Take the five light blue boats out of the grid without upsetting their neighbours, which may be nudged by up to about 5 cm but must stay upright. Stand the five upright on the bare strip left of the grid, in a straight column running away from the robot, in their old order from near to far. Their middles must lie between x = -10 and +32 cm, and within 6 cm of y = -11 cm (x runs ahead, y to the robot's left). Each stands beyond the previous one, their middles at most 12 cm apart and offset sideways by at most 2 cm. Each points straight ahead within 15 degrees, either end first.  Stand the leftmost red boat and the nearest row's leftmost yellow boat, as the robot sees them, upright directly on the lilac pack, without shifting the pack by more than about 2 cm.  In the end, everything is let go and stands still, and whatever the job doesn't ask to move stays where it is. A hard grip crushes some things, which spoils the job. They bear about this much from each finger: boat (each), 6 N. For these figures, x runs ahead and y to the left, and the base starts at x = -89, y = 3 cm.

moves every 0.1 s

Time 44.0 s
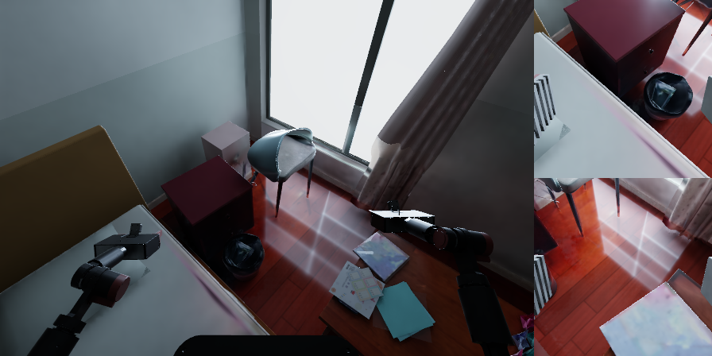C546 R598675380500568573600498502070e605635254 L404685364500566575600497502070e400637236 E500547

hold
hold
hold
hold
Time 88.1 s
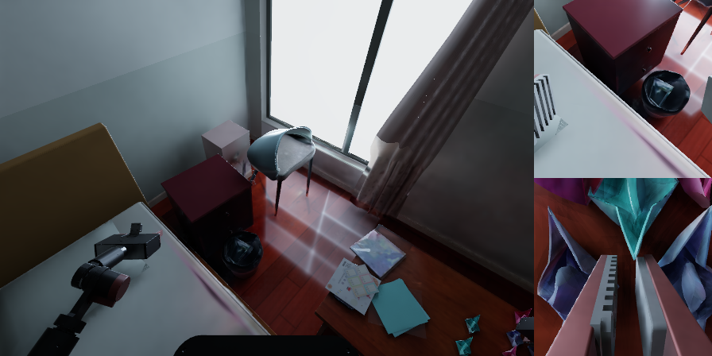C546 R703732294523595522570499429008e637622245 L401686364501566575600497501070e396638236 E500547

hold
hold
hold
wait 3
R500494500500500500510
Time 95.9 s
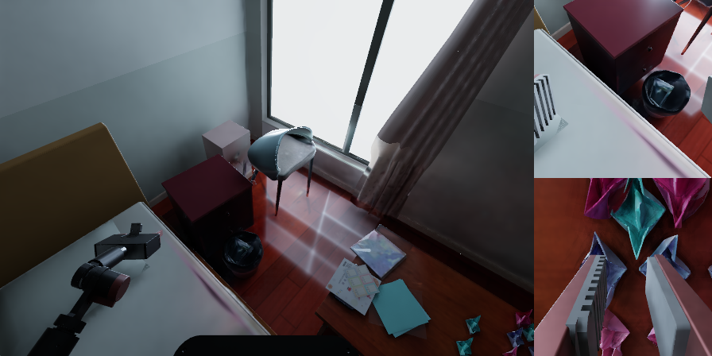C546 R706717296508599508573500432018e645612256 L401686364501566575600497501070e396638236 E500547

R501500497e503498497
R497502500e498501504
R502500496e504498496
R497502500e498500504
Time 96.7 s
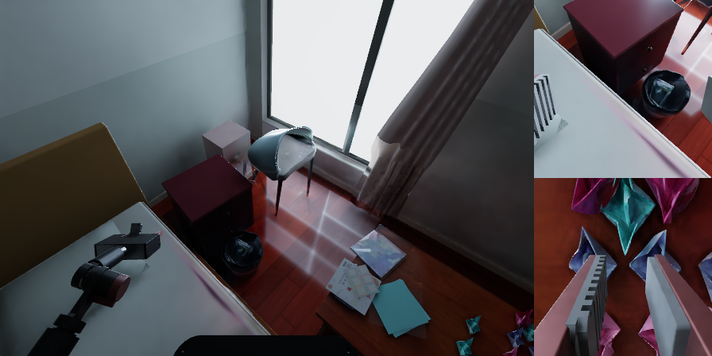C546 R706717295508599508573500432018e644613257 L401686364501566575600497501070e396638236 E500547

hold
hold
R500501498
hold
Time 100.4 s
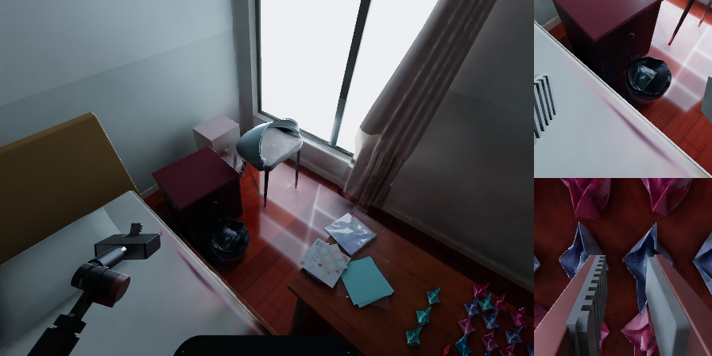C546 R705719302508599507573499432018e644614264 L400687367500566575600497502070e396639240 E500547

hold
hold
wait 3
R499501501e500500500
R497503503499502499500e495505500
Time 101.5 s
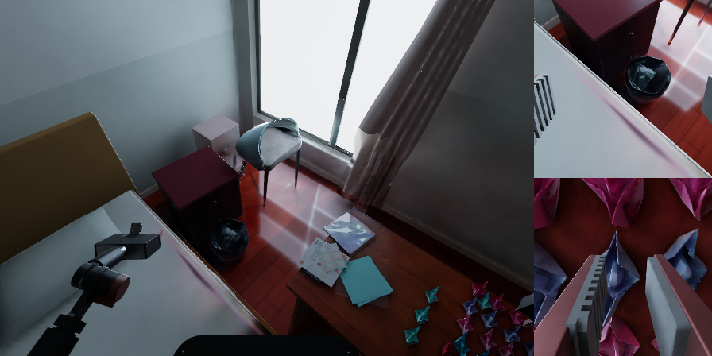C546 R700721308513599508571496429018e637620264 L400687368500566575600497502070e396639240 E500547

R462507535503498498500e475518497
R457507536504497500500e478515497
R460505530504496501500e482512496
R473503518503497501500e488508497
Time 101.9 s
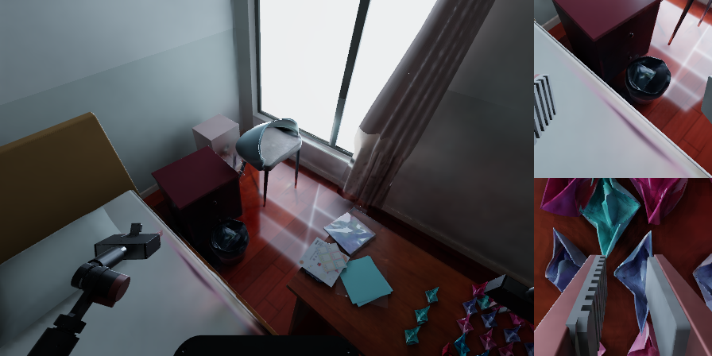C546 R682723323513598514574500432018e627627263 L400687368500566575600497502070e396639240 E500547

R489502506e495503499
R497501501
hold
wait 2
R501509501e503498503
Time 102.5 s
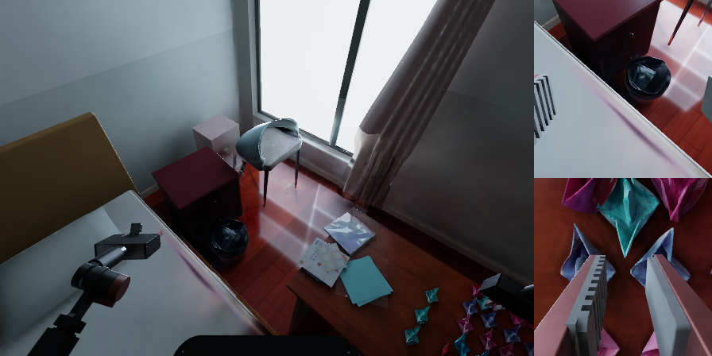C546 R681724324513598515574500433018e626627263 L400687368500566575600497502070e396639240 E500547

R503522502501500499500e507494508
R501523502e507494508
R500511501e504497504
R501502501
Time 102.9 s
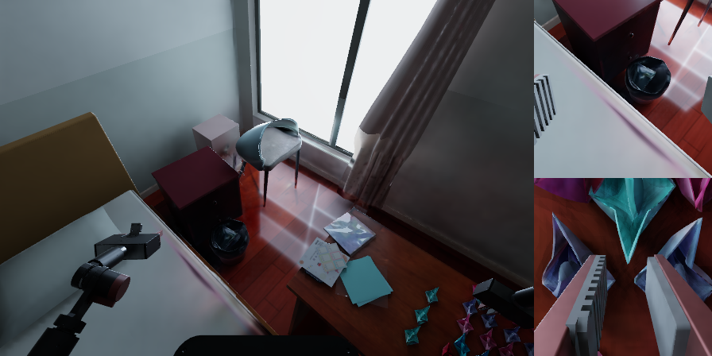C546 R680731324513598515574500432018e628626265 L400687368500566575600497502070e396639240 E500547

hold
hold
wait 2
R500502500
R501504501500499500500
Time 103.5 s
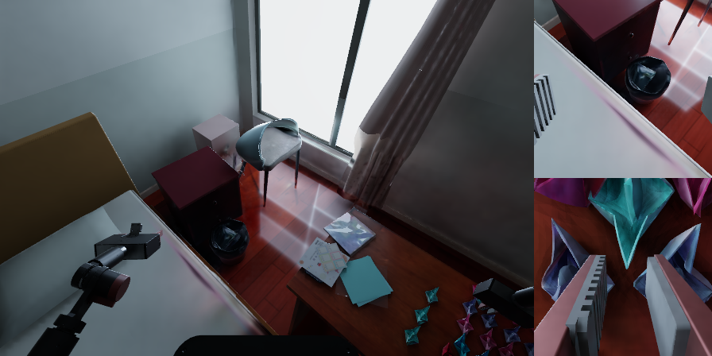C546 R681732324514598515574500433018e629625265 L400687368500566575600497502070e396639240 E500547

R501504501
R501503501
R501504501
R502504501
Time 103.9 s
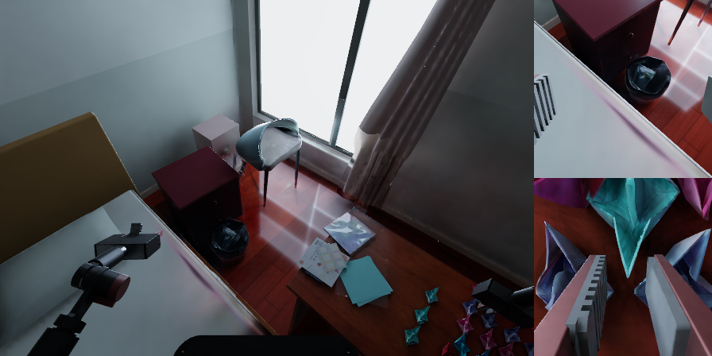C546 R681733324513598515574500433018e631624267 L400687368500566575600497502070e396639240 E500547

R502503501
R501502501
hold
hold
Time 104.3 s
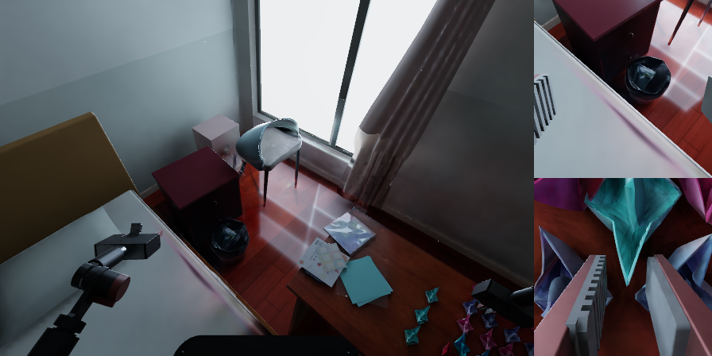C546 R681734324513598515574500433018e632622268 L400687368500566575600497502070e396639240 E500547

hold
hold
R501499500
R501498501
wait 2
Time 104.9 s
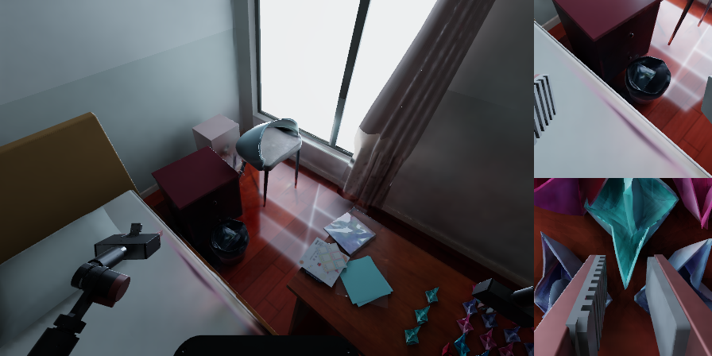C546 R682734325514598515574500433018e632622268 L400687368500566575600497502070e396639240 E500547

hold
hold
R500500500500499500490
R500500499500499500490
hold
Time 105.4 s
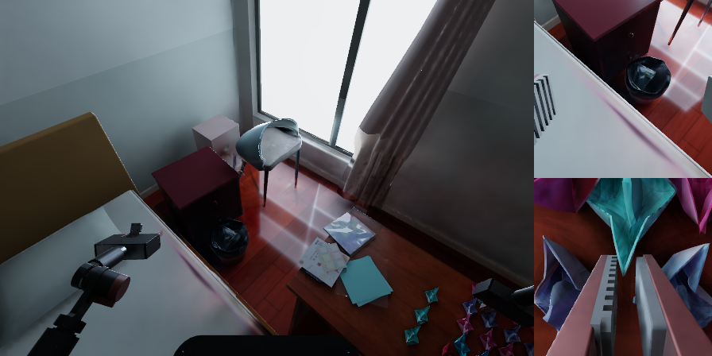C546 R682733325514598516575500434008e632622268 L400687368500566575600497502070e396639240 E500547

hold
hold
hold
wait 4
R500494500500500500511
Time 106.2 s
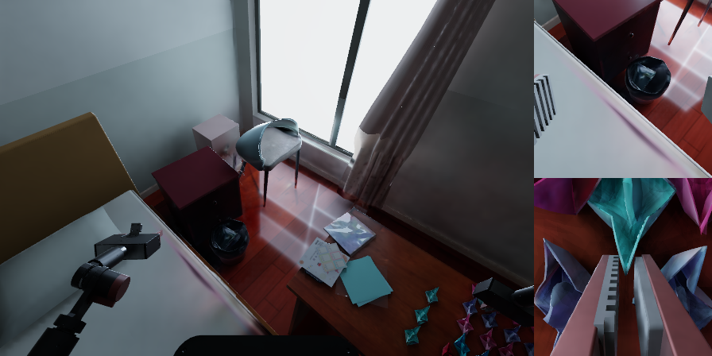C546 R682733325514598516575500434010e632623267 L400687368500566575600497502070e396639240 E500547

R499488500500500500511
R499487499500500500505
R498487498
R499489499
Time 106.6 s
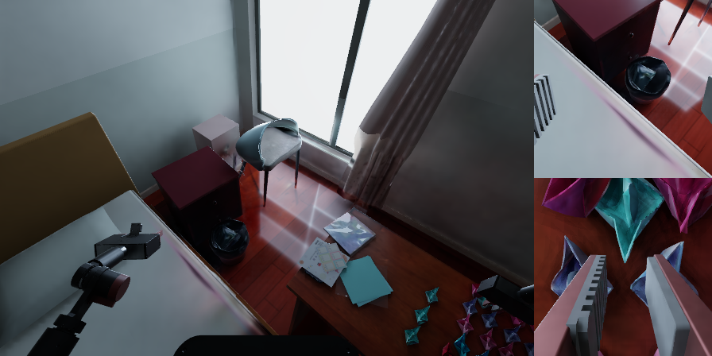C546 R682727325514598516575500434018e630624266 L400687368500566575600497502070e396640240 E500547

R499492500494499505500
R500492501488499510500
R505487505488499510500
R504486503490499508500e540458540
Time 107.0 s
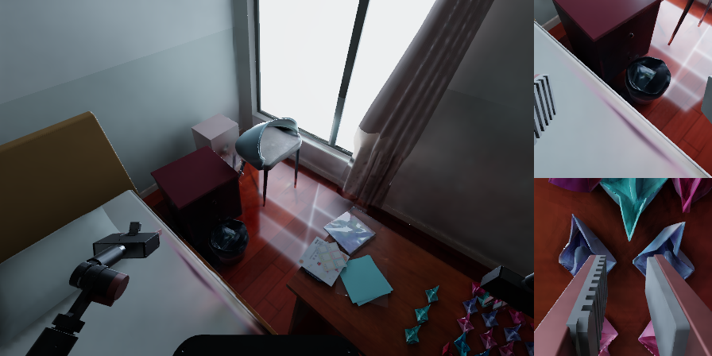C546 R681723325501600500577500436018e641611278 L400686367500566575600497503070e396640240 E500547

R505493502493500506500 L500502500
R505498502497501503500
R502501502 L500497500
L500494499e499498500
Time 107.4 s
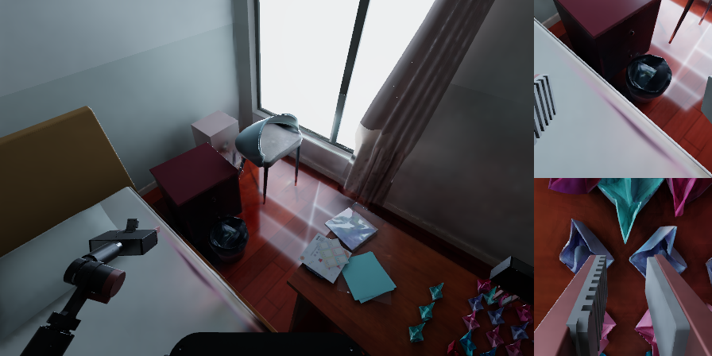C547 R684712317497600495576499434018e647599275 L402679362501566575600497501070e396638235 E500547

L500492500e499495500
L500492500
L500496499
L500498500
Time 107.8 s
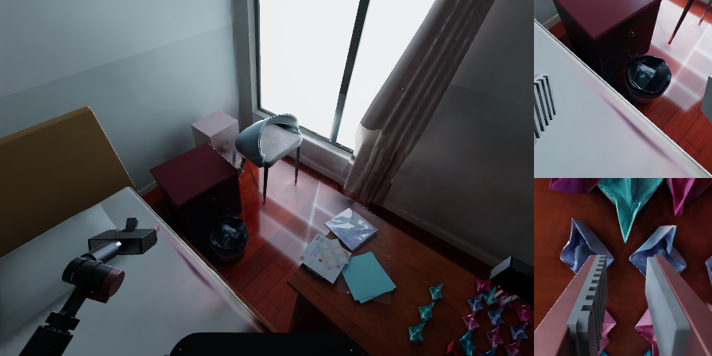C547 R684713317497600495576500434018e647599276 L402678362501566575600497501070e396638235 E500547

hold
hold
hold
hold
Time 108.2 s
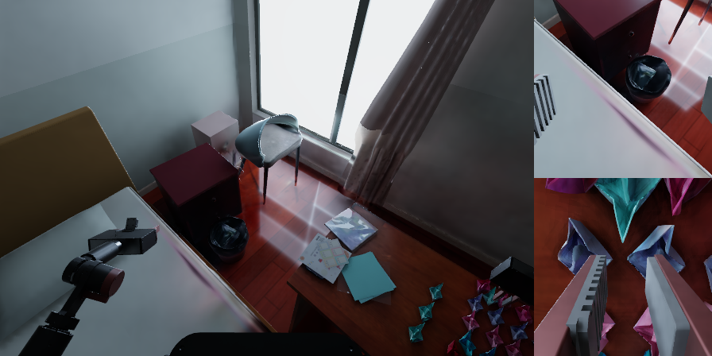C547 R684713317497600495575499434018e647599276 L402678362501566575600497501070e396638236 E500547

R501503501
R501506501
R500507501 Le500503500
R500505501
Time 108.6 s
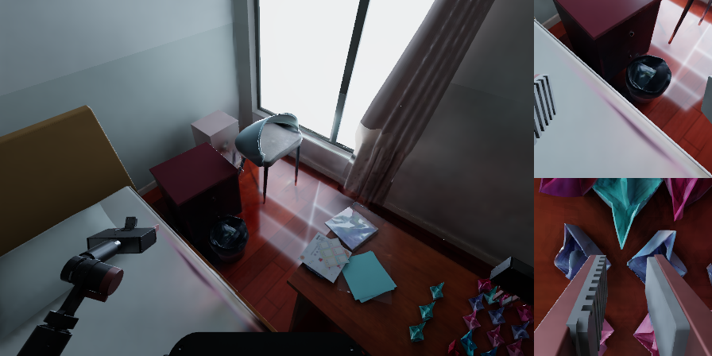C546 R685713319497600496575499434018e647599278 L402677363501566575600497501070e396638237 E500547

R500505502
R500505501e499505499
R501505500
R501505500
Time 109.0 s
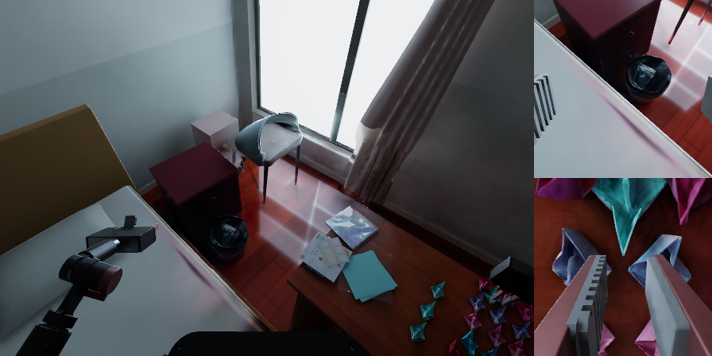C546 R685713319497600496575499434018e646599279 L402675363501566575600497501070e396638237 E500547

R500505501e498505500
R500505501
R501504500
R500505501 L500498500
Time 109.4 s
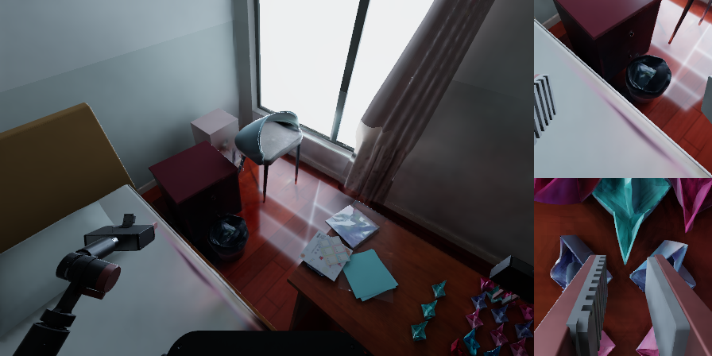C546 R687709321497600496576499435018e649595282 L404669363500566575600497502070e399634237 E500547

R500505501
R501505500
R501504501e497506501 L500498500
R500503501
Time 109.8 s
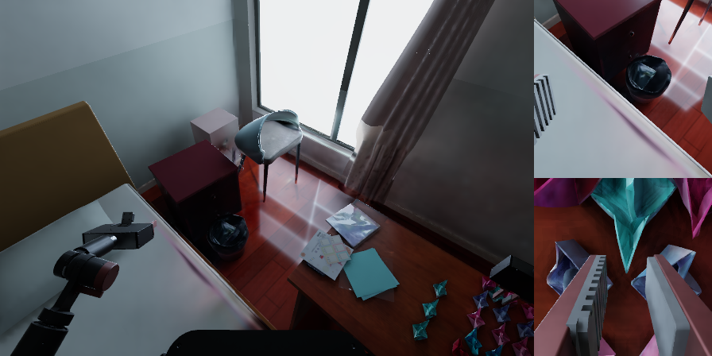C547 R684715319497600496575499434018e645601280 L401673362501566575600497502070e395640237 E500547

Le500496499
L500498500e500496499
L500498500
hold
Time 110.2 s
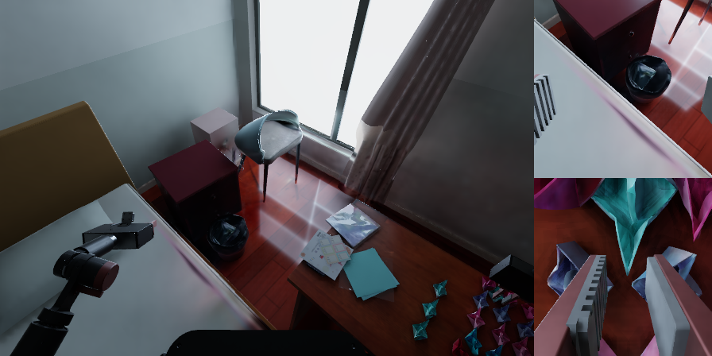C547 R684715319497600496576499435018e644601281 L401673362501566575600497502070e395640237 E500547

hold
hold
hold
hold
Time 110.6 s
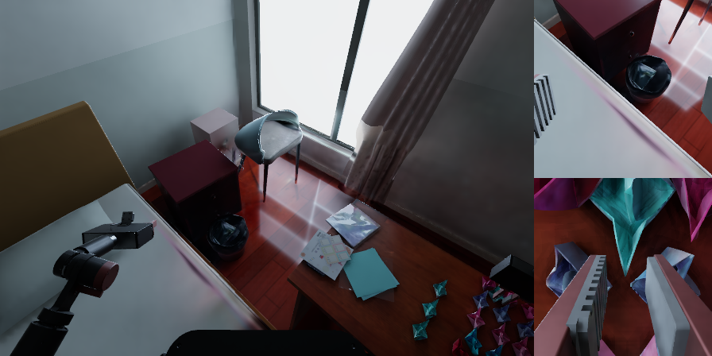C547 R684715319497600496576499434018e644601281 L401673362501566575600497502070e395640237 E500547

hold
hold
R500502500
R500503499
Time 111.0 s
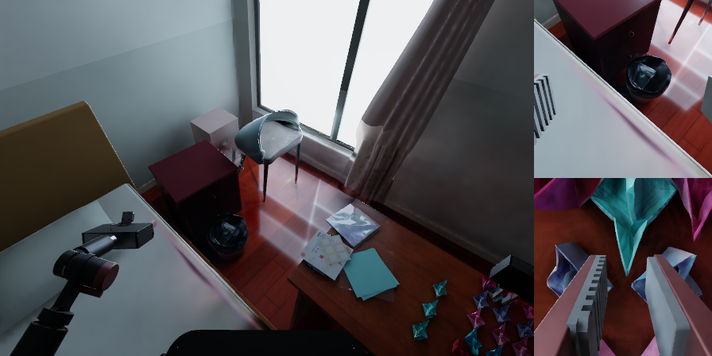C547 R684715319497600496575500434018e644601281 L401673362501566575600497502070e395640237 E500547

R499504499
R499505499
R500505500
R500505500
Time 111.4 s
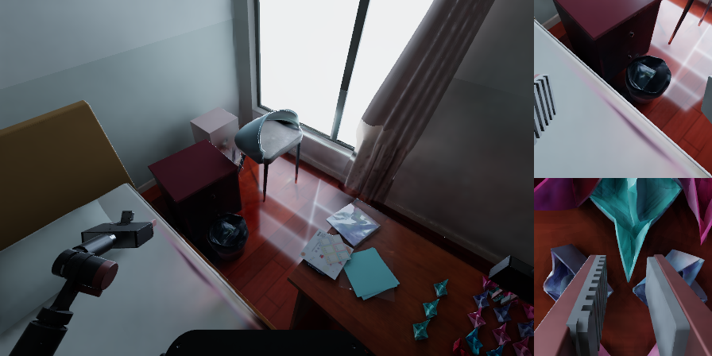C547 R684716319497600496575500434018e643602281 L401672362501566575600497502070e395640237 E500547

R499504499
R500504499
R500503499
R500502500e499506498
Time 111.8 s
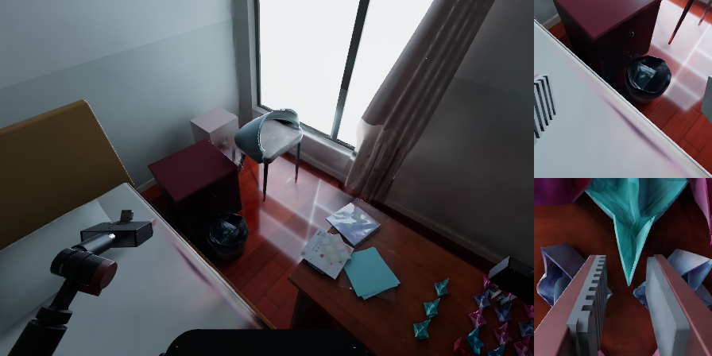C546 R685712320497600496576499435018e645598282 L403666363500566575600497502070e397635238 E500547

Re499505498
hold
hold
hold
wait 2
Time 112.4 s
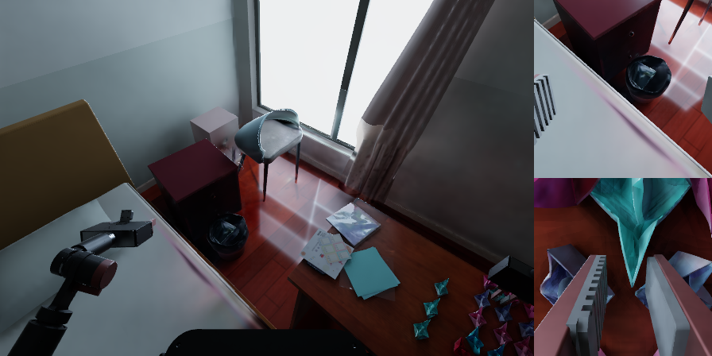C546 R685712321497600496576500435018e645599282 L403666362500566575600497502070e397635238 E500547

R501500500500500500490
R501500499500500500490
R500501499500500500495
hold
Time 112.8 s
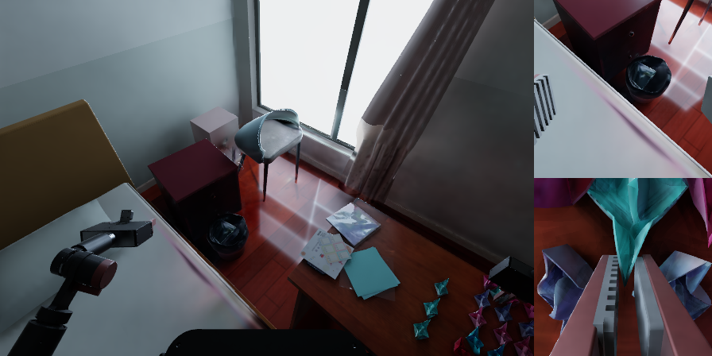C546 R686712320497600496576499435007e645599282 L403666362500566575600497502070e397635238 E500547

hold
hold
hold
hold
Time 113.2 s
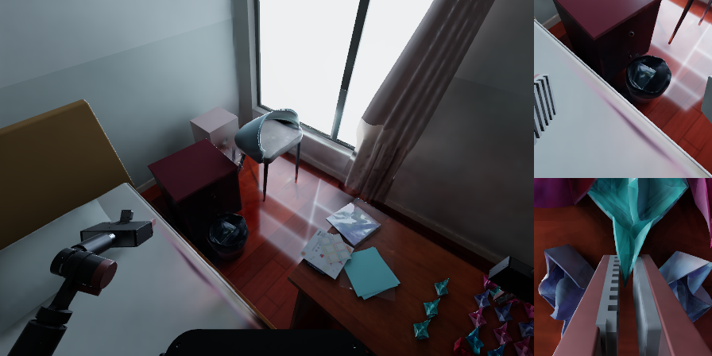C546 R686712320497600496576500435006e646600280 L403666362500566575600497502070e397635238 E500547

R498500498
R496500495
R495499491e503523467
R494499490
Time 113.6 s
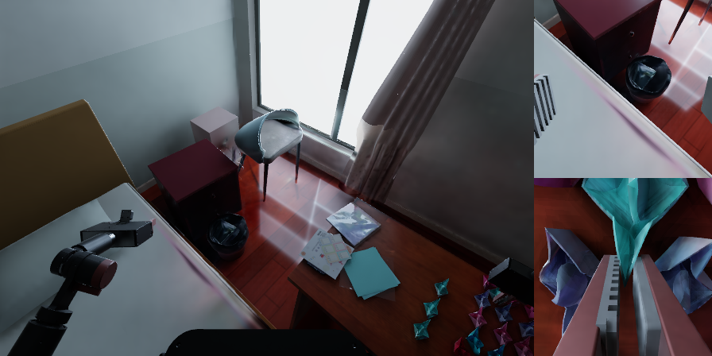C546 R684711319497600496576500435006e647606272 L403666362500566575600497502070e397635238 E500547

R496494494
R499489497
R500486499
R500488498
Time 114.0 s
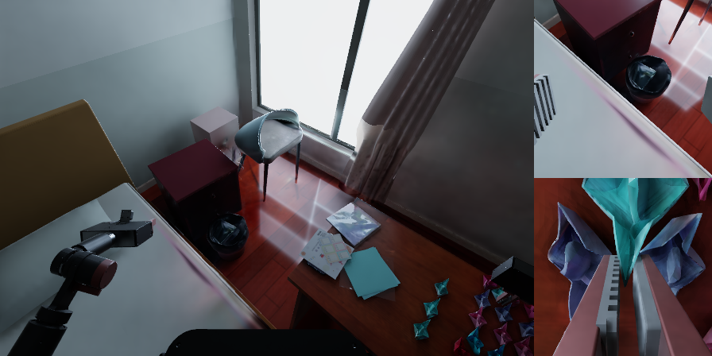C546 R683706318497600496576500435006e649608265 L403666362500566575600497502070e397635238 E500547

R500488498
R500487499
R500487500
R501486500
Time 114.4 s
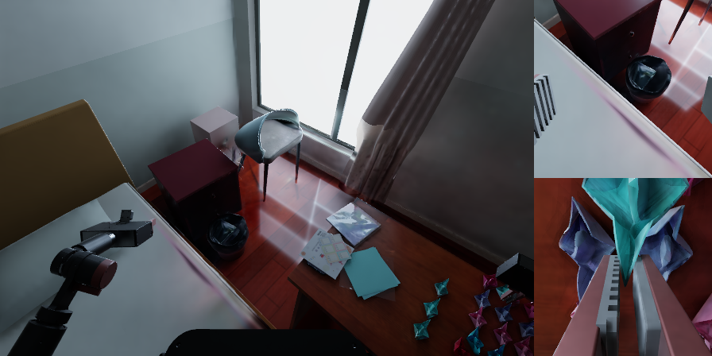C546 R683701318497600496576500435006e650608262 L403666362500566575600497502070e397635238 E500547

R501486499
R501486499
R500491499
R500497500
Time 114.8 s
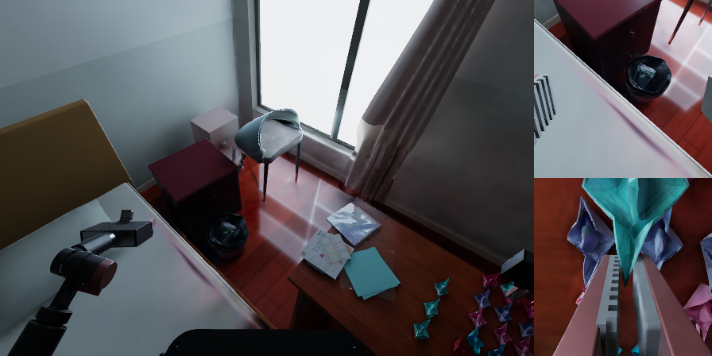C546 R683696317497600496576500435006e652607260 L403666362500566575600497502070e397635238 E500547

hold
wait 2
R496500503
R491500507
R489501509
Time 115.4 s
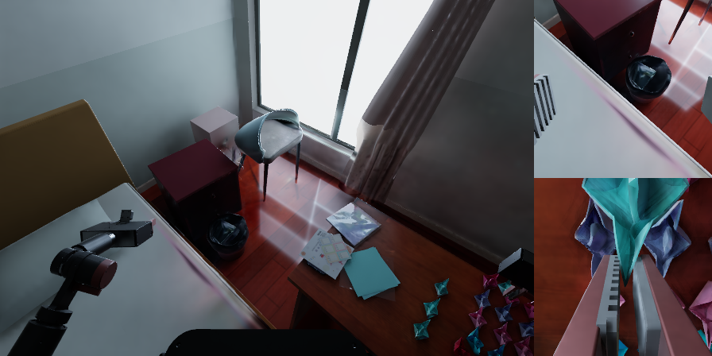C546 R681696319497600496576500435006e651608261 L403666362500566575600497502070e397635238 E500547

R489501509
R489500510
R489500509
R489501508
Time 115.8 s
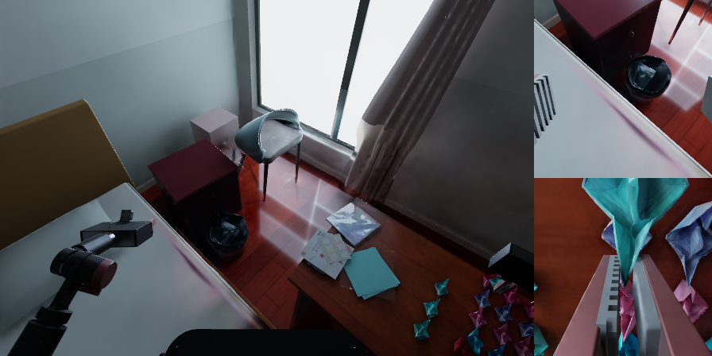C546 R676696323497600496576500435006e649609263 L403666363500566575600497502070e397635238 E500547

R490502508
R489503509500501500500
R489503510
R489502509
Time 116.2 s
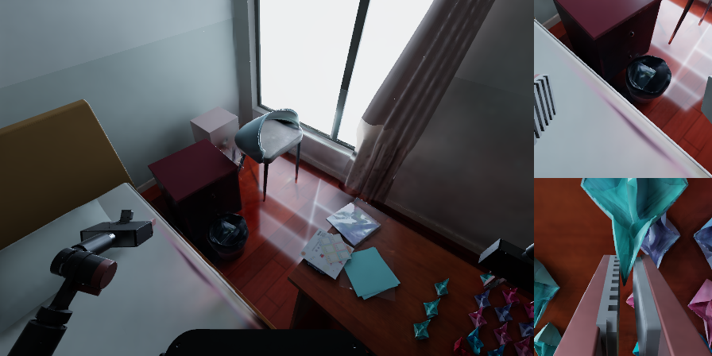C546 R672697326497600496575500434006e647609266 L403666363500566575600497502070e397635238 E500547

R489502508
R490504508
R490506508
R490507509
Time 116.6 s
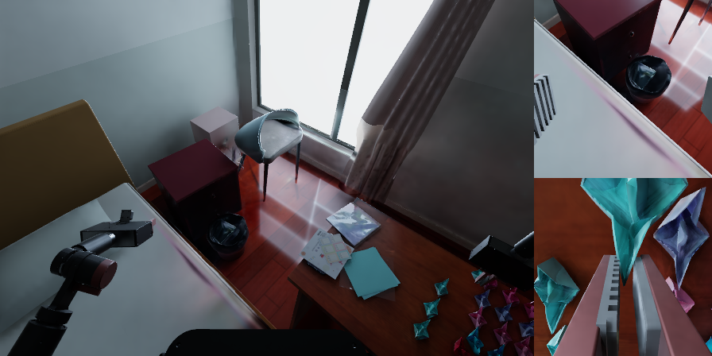C546 R667699330497600496575500434006e644610268 L403666363500566575600497502070e397635238 E500547

R490507509
R490506508
R491505507
R492505506
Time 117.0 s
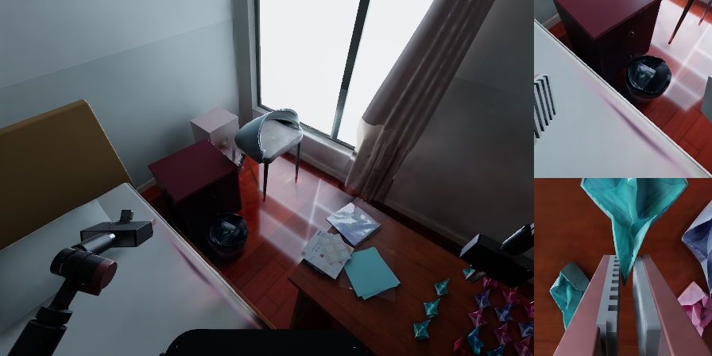C546 R664701333497600496575500434006e642611272 L403666362500566575600497502070e397635238 E500547

R493505506
R494506506
R494505505
R494504504500501500500
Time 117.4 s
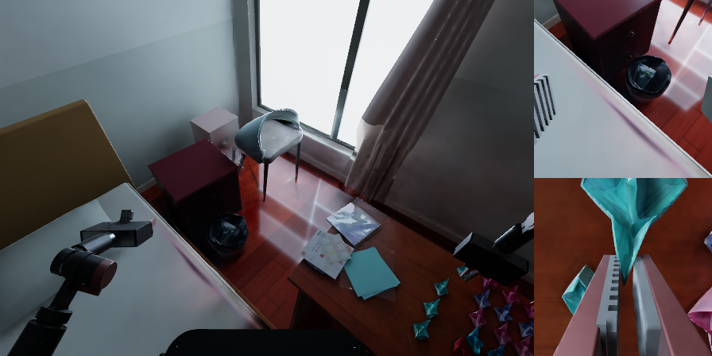C546 R661703335496600496575500434006e640611274 L403666362500566575600497502070e397635238 E500547

R495504504
R496504504
R497504504
R497504503
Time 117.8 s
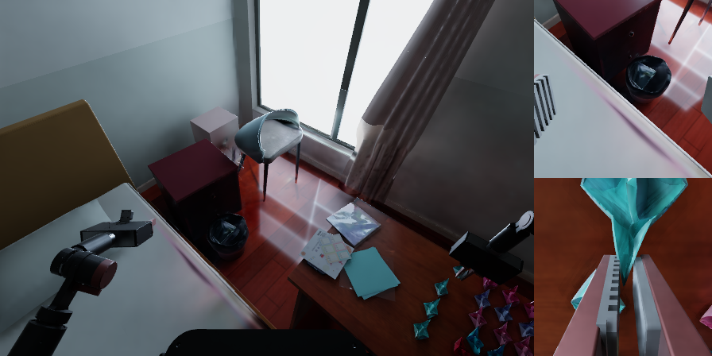C546 R659705336496600496575500433006e638610276 L403666362500566575600497502070e397635238 E500547

R497503503
R497502502
R497502502
R497503502
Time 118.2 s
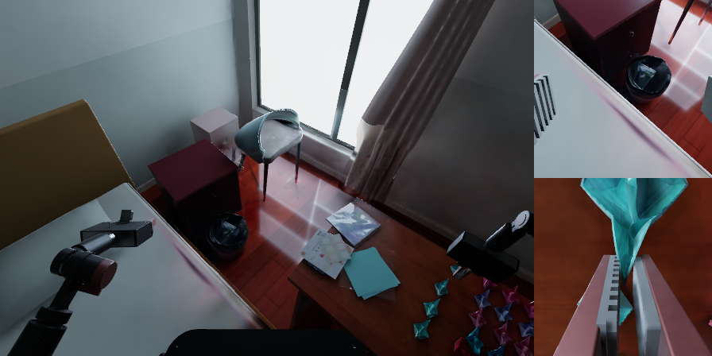C546 R658706337496600496575500433006e637610277 L403666362500566575600497502070e397635238 E500547

R497503502
R497503503
R498503503
R497502503
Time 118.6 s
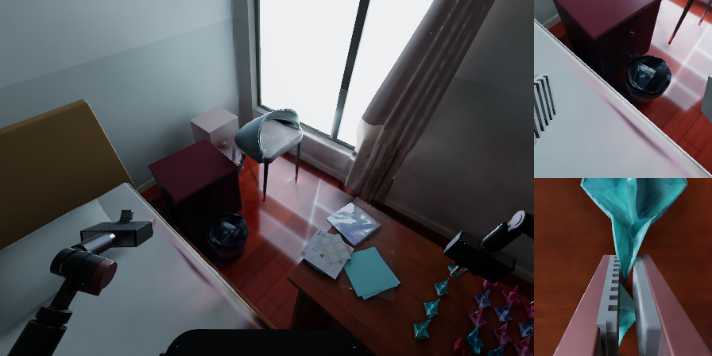C546 R657707338496600496574500433006e636610278 L403666362500566575600497502070e397635238 E500547

R497502502
R497503502
R499502501
hold
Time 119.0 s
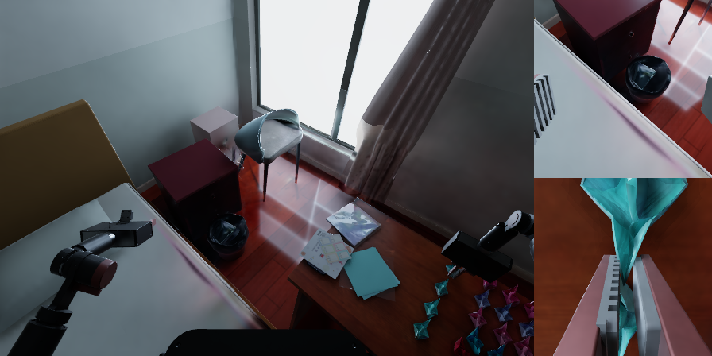C546 R656708339496600496574500433006e635610279 L403666362500566575600497502070e397635238 E500547

hold
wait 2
R500502500
R500504501
R499505500
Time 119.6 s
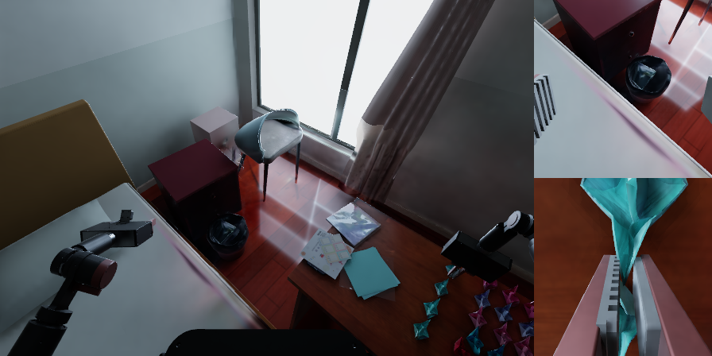C546 R656709339496600496574500433006e635610280 L403666362500566575600497502070e397635238 E500547

R499505500
R500505500
R500504501
R500504500
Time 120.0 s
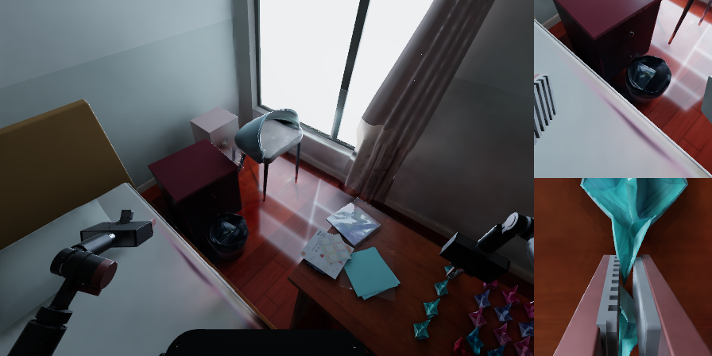C546 R656710339496600496574500433006e634610281 L403666362500566575600497502070e397635238 E500547

R500504500
R500502500
hold
hold
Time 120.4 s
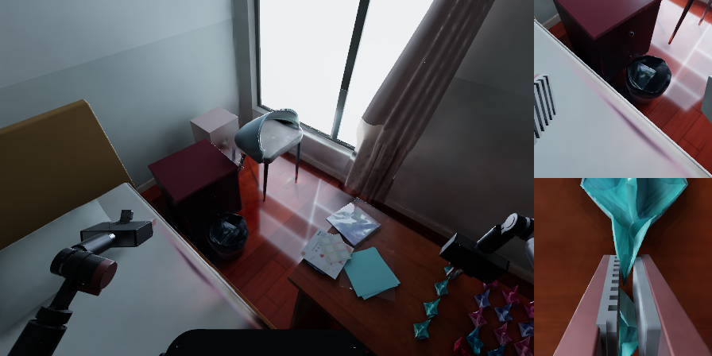C546 R656711339497600496574500433006e634609281 L403666362500566575600497502070e397635238 E500547

hold
hold
R500495500500500500512
R500489500500500500512
R501486500500500500506
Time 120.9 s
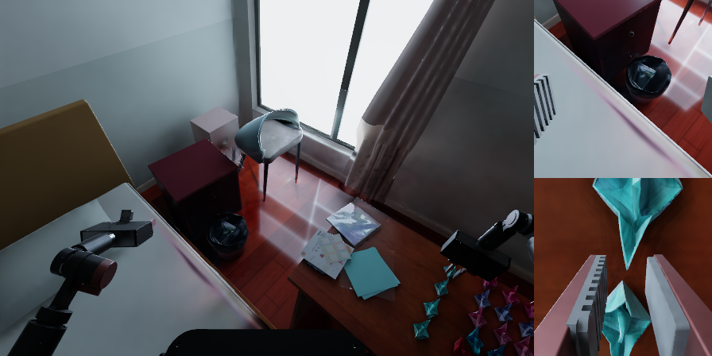C546 R656708340497600496575500434018e635610280 L403666363500566575600497502070e397635238 E500547

R501487499
R500487500
R500487500
R500486499
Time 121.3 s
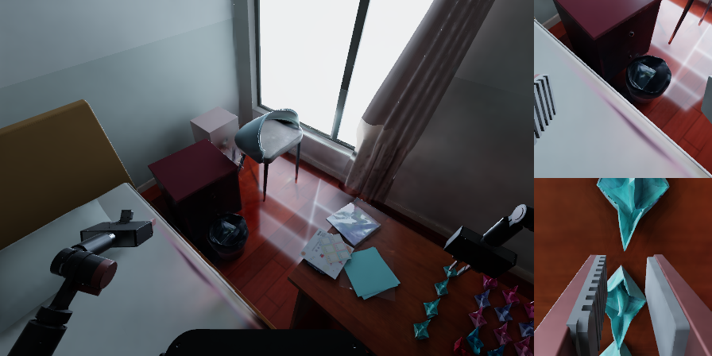C546 R656702339497600496575500434018e637610277 L403666363500566575600497502070e397635238 E500547

R501486499
R501492500
R500498500
hold
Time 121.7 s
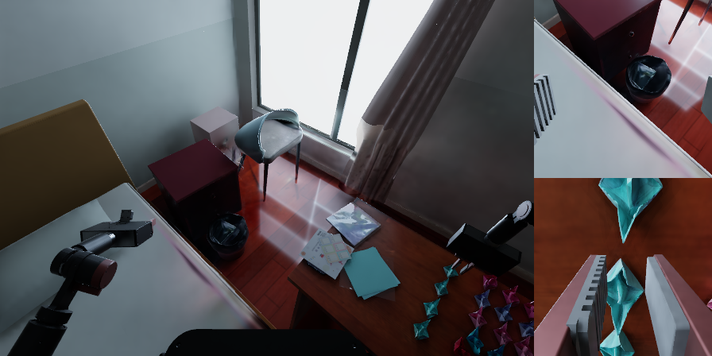C546 R656699339497600496575500434018e638611276 L403666363500566575600497502070e397635238 E500547

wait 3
R497500495
R494499490
R493500487
R492500487501500499500
